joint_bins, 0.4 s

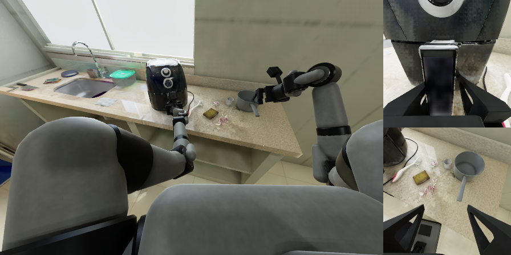R joints -16 33 15 -124 66 90 20, 566 -275 226, 65 12 -75, 19 -98 0, 90. L joints -13 -26 23 -65 -26 -3 8, 741 194 78, 95 29 -15, 29 -96 1, 50. Torso joints 704. Base. Camera 62 62 541, 70 0 -71, 1 -100 1

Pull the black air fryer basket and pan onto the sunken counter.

128 128 128 128 128 128 128 253 131 128 129 124 128 129 126 0 128 128 128 128
